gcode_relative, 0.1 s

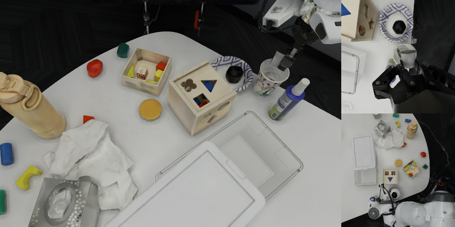R 469 315 157, -3 0 -100, -82 57 2, 39. Camera 919 -13 704, -45 0 -89, -2 100 0

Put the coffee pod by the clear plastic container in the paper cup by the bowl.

G91 G1 X-1.8 Y-0.8 Z-1.1 A-0.1 B-0.2 C-0.2 S0.2
